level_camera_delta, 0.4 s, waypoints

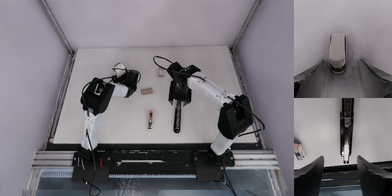R 137 825 430, 2 98 17, 99 0 -13, 51. L -214 931 662, -59 32 74, 78 -2 62, 55. Camera 957, -3 87 49, 100 3 0

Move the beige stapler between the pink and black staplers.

R500500500500500500499 L493505499500500502499
